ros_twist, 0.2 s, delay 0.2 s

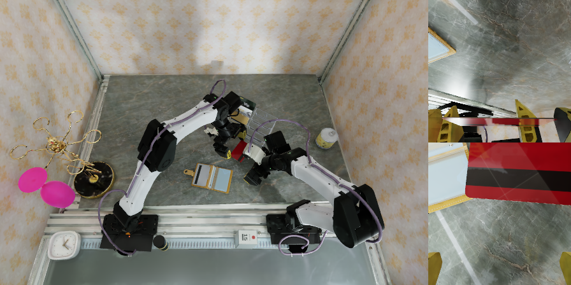R 208 -159 60, 24 43 -87, 86 -52 -3, 92. L 279 -95 95, -27 -45 -85, 81 -59 6, 84. Camera -189 15 960, 49 -2 -87, -1 -100 2

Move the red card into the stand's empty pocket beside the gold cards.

right_twist: {linear: {x: -0.013, y: 0.043, z: -0.001}, angular: {x: 0.15, y: -0.08, z: 0.20}}
right_gripper: {position: 0.093}
left_twist: {linear: {x: 0.022, y: -0.027, z: 0.043}, angular: {x: 0.10, y: -0.52, z: -0.48}}
left_gripper: {position: 0.073}
